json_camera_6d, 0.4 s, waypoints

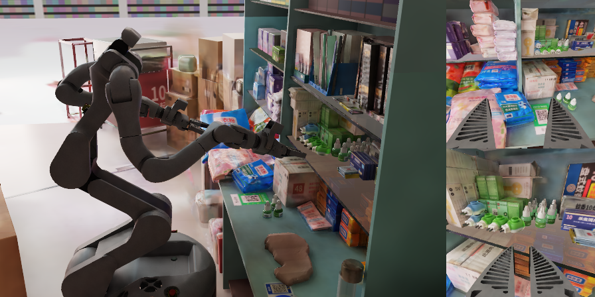R 315 21 1856, 81 20 56, 49 30 -82, 30. L -62 -83 2160, 92 34 21, 7 36 -93, 119. Base. Camera 966, 0 -94 -34
{"right": {"position": [0.315, 0.021, 1.856], "rotation": [0.336, -0.931, -0.144, 0.488, 0.302, -0.819], "gripper": 0.030}, "left": {"position": [-0.062, -0.083, 2.160], "rotation": [0.390, -0.868, -0.309, 0.075, 0.364, -0.928], "gripper": 0.119}, "base": [0.000, 0.000, 0.000]}

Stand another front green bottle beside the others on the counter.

{"right": {"position": [0.432, -0.019, 1.881], "rotation": [0.309, -0.944, -0.118, 0.561, 0.281, -0.778], "gripper": 0.031}, "left": {"position": [-0.062, -0.083, 2.160], "rotation": [0.390, -0.867, -0.309, 0.075, 0.364, -0.928], "gripper": 0.119}, "base": [0.000, 0.000, 0.000]}
